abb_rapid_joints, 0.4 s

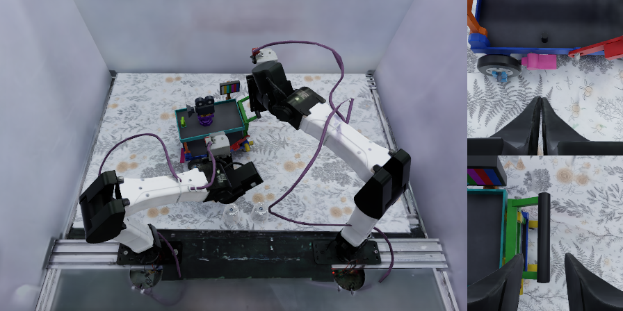R joints 41 98 98 -35 23 15, 395 -35 274, 83 20 -53, 25 -97 2, 33. L joints -67 84 60 -47 -65 -69, 239 96 157, 89 23 -40, 25 -97 0, 0. Camera -194 36 937, 50 1 -86, 0 -100 -1
T_ROB_R: MoveAbsJ [41.4,97.5,98.2,-35.3,22.7,14.6], vmax, fine, tool0;
T_ROB_R: g_MoveTo 33.1;
T_ROB_L: MoveAbsJ [-67.4,83.9,59.6,-47.0,-64.9,-69.1], vmax, fine, tool0;
T_ROB_L: g_MoveTo 0.0;

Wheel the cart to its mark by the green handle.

T_ROB_R: MoveAbsJ [41.8,95.7,99.8,-37.1,22.6,14.6], vmax, fine, tool0;
T_ROB_R: g_MoveTo 34.0;
